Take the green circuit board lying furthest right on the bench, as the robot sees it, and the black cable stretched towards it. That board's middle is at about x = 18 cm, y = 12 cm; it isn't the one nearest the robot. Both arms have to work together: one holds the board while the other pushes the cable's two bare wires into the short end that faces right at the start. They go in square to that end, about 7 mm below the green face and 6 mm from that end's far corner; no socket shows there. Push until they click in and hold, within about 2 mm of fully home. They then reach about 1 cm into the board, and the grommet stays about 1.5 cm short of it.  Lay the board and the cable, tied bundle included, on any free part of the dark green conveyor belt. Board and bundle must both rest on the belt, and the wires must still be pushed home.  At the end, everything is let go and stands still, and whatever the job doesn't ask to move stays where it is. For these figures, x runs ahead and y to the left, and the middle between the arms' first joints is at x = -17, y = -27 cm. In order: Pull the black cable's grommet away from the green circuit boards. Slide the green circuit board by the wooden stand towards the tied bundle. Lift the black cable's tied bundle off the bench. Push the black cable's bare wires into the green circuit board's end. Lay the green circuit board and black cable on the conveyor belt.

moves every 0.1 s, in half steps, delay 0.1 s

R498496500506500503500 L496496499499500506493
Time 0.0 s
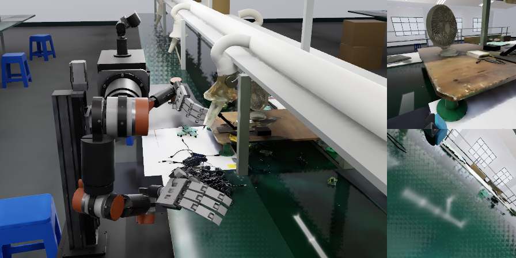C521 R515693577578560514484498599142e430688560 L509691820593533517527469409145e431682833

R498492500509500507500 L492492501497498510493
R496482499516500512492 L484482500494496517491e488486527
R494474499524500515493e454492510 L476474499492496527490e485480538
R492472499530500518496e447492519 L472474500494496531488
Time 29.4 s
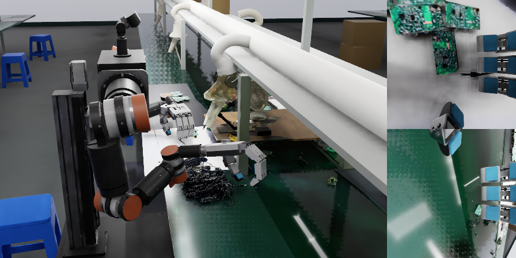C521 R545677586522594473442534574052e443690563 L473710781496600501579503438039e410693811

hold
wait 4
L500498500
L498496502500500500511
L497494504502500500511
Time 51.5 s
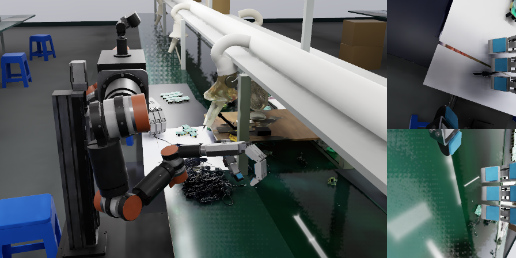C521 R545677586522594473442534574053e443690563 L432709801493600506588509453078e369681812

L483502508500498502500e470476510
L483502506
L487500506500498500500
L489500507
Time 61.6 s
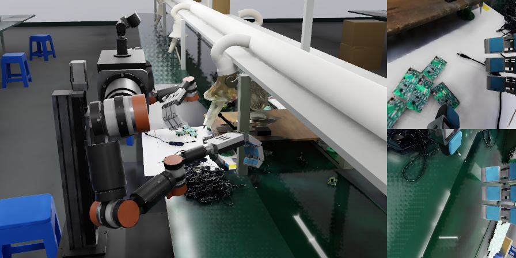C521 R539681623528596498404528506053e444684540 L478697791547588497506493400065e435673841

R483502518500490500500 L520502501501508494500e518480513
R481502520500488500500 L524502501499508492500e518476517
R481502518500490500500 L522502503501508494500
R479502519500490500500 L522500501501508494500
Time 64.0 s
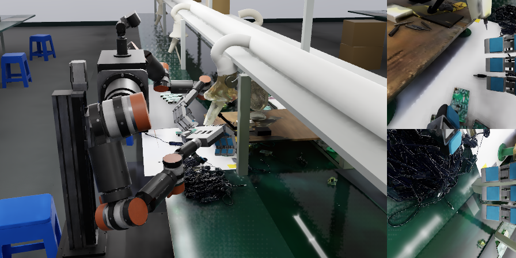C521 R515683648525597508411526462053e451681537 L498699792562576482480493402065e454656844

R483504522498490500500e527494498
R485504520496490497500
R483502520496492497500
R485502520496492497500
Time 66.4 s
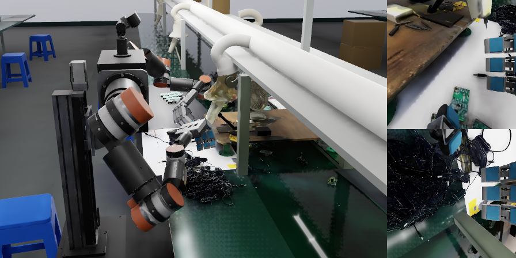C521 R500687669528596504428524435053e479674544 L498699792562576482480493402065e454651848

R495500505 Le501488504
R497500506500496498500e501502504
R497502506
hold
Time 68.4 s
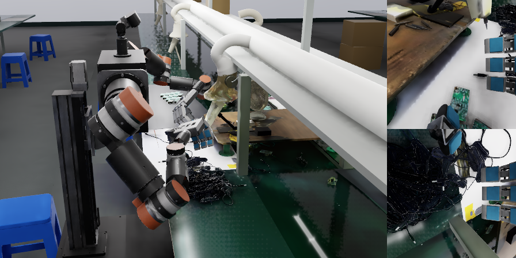C521 R498688673529596504431523431053e483673547 L498699792562576482480493402065e454649849

hold
hold
L505504495498504500500
L509506491498508498500
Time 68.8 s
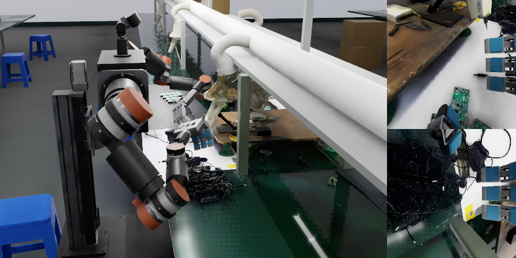C521 R498688673529596504432523431053e483673547 L498699792562576482480493402065e454649849

L514508488496508497500
L514510486496508499500
L512508486496508499500
L512506487496508499500
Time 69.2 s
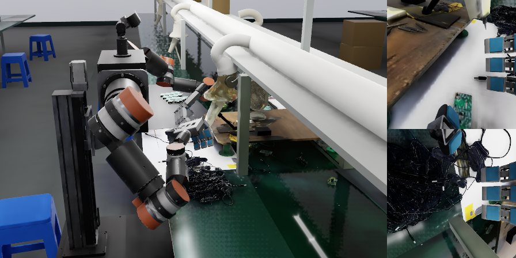C521 R498688673529596504432523431053e483673547 L501701789562575476473491404065e459649844

L507504493498506500500
L507504493498504500500
L507506491498506500500
L507506491498506500500e520484489
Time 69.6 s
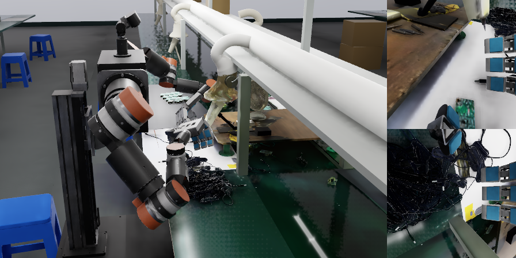C521 R498688673529596504432523431053e483673547 L503702788561574471469489406065e463649840

L507506493498504498500e517482490
L507506495498504498500
L507504495498504500500
L505504495498504500500
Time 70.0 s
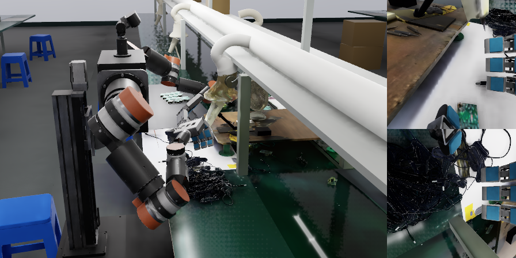C521 R498688673529596504432523431053e483673547 L504704786561572468465488407065e466647837

L505504495
L503504496
L502504498500502500500
L502504498e512488489
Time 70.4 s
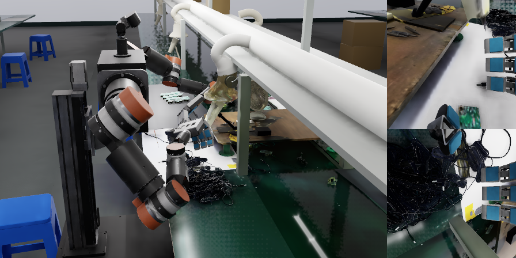C521 R498688673529596504432523431053e483673547 L505704785561572466464487408065e468647835

L502504498500502500500
L502504500
L502504498
L501504496498502500500
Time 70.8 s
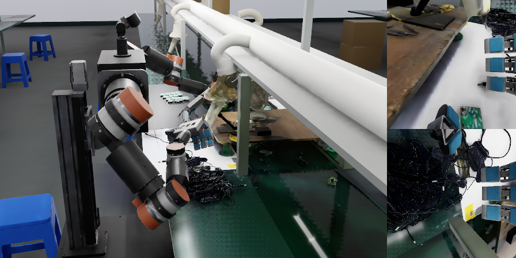C521 R498688673529596504432523431053e483673547 L505705785560572465463487408065e470645834

L500504498
L502504498
hold
L500502500
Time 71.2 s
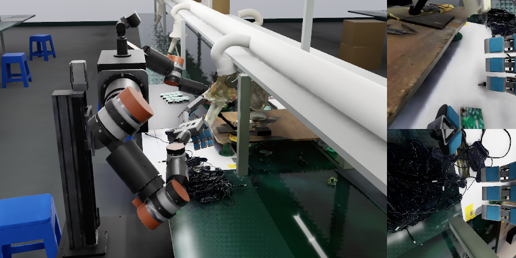C521 R498688673529596504432523431053e483673547 L506706785560572464462486409065e470645833

L500504500
L500504500
L500504500
hold
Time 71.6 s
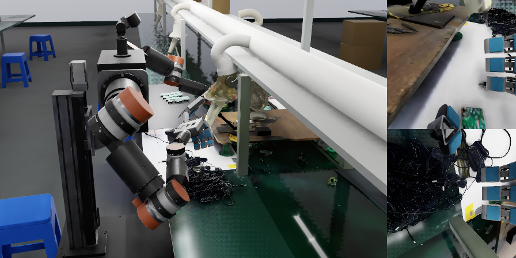C521 R498688673529596504432523431053e483673547 L506707785560571464462486409065e471645832

hold
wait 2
L498502498
L496502497
L493502495500502502500
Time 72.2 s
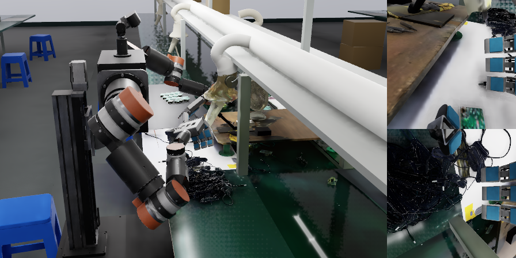C521 R498688673529596504432523431053e483673547 L505707784560572464462486409065e470645832

L489504492
L487502490500506500500
L485500490500510500500
L493500493500506500500
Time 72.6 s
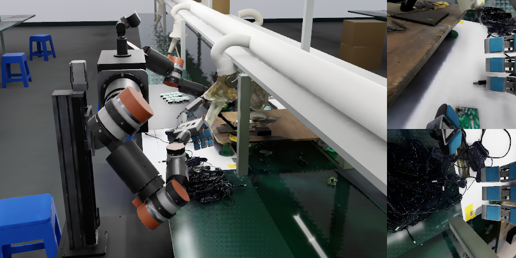C521 R498688673529596504432523431053e483673547 L503708783558572462459486410065e470646832

L493500493500508500500
L487500490500512500500
L491500493500508500500
L493500495500508500500
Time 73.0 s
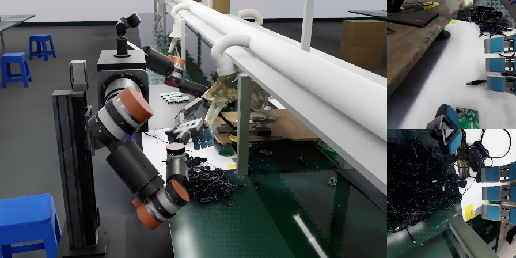C521 R498688673529596504432523431053e483673547 L501708781556572458453486413065e471646830

L489500492500510500500
L491500493500508500500
L491500495500508500500
L490500497500508500500
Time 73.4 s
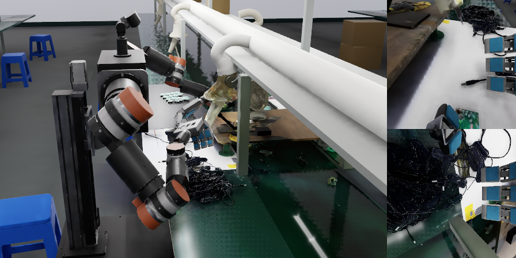C521 R498688673529596504432523431053e483673547 L499707780553572455447486416065e472645829

L490500497500508500500e506488497
L492500497500506500500e506488497
L492500499502506500500
L492500497500506500500
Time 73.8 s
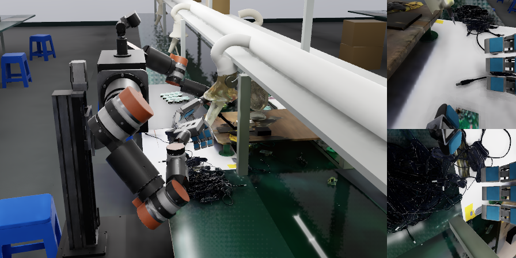C521 R498688673529596504432523431053e483673547 L497707779550572452443486419065e473644828

L494500497500506500500
L494502497500506500500
L494500497
L496500499
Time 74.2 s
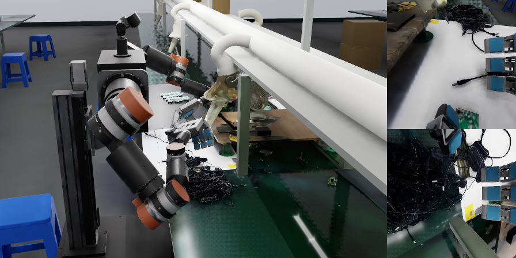C521 R498688673529596504432523431053e483673547 L496707779548572450440486422065e474644827

L496500499500504500500
L494500499
L494500499500504500500
L496502499
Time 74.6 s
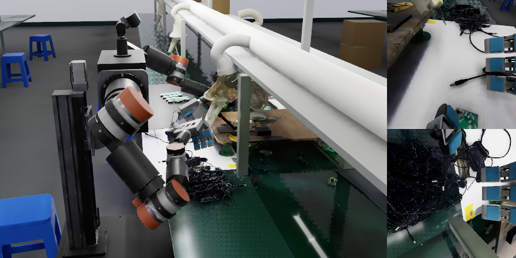C521 R498688673529596504432523431053e483673547 L495707779547572448438486423065e474644827

L496502499500504500500
L494500499
L496500499502504500500
L496500499e504490501
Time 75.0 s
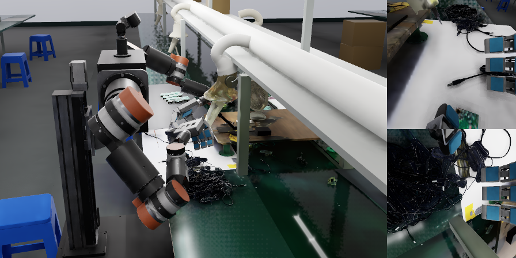C521 R498688673529596504432523431053e483673547 L494707779546572447436486425065e474643826

hold
L496502499500502500500
L496502499500504500500
hold
